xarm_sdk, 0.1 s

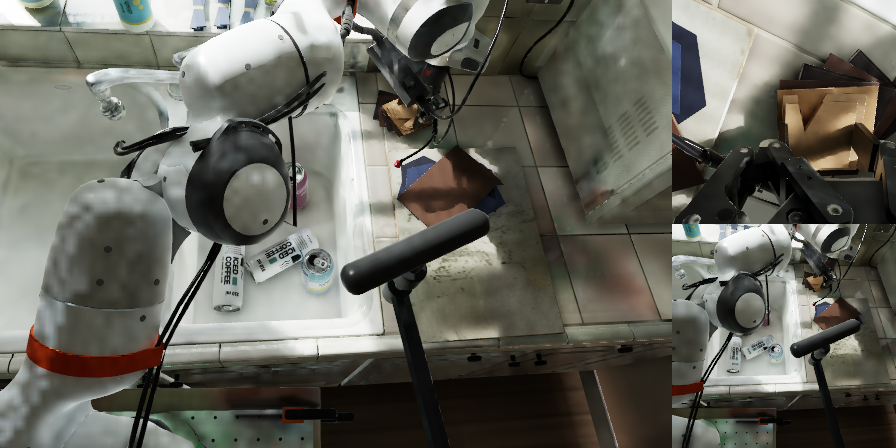R 623 -453 28, -1 0 -100, 89 45 -1, 55. Camera 29 -212 740, 42 -11 -90, -1 -99 11
arm.set_servo_cartesian([623.4, -453.1, 27.6, -179.5, -0.2, 116.7])
arm.set_gripper_position(538)

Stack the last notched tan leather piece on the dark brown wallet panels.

arm.set_servo_cartesian([625.3, -453.5, 31.7, -180.0, -0.3, 117.2])
arm.set_gripper_position(445)
